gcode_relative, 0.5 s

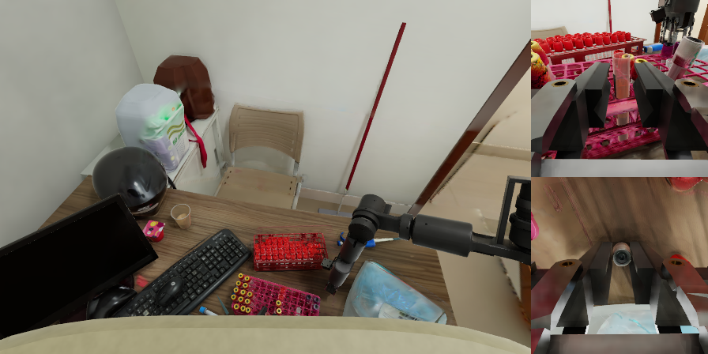R 426 -223 22, 0 0 -100, 83 -56 0, 15. L 318 -11 84, 82 -56 -12, -56 -83 0, 20. Base. Camera 120 -2 860, 68 0 -73, 0 -100 1

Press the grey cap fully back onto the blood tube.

T1 G91 G1 X-0.8 Y1.2 Z8.4 A-0.1 B0.0 C0.4 S0.0
T2 G91 G1 X0.0 Y0.0 Z0.0 A-0.1 B0.0 C-0.1 S0.0
